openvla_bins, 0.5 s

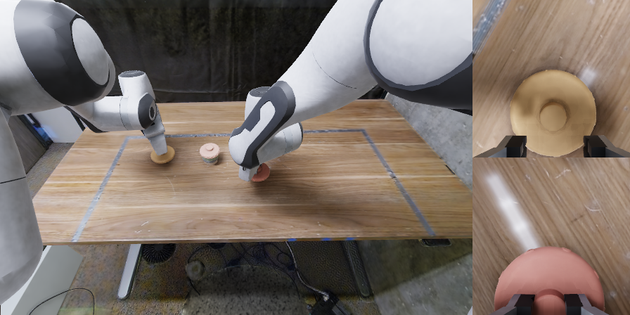R 70 32 749, 1 69 73, 47 -64 60, 21. L -301 -43 839, 0 70 72, 53 61 -59, 42. Camera 629, -1 -69 -72

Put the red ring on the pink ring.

64 88 141 128 128 128 0 128 128 128 128 128 128 140
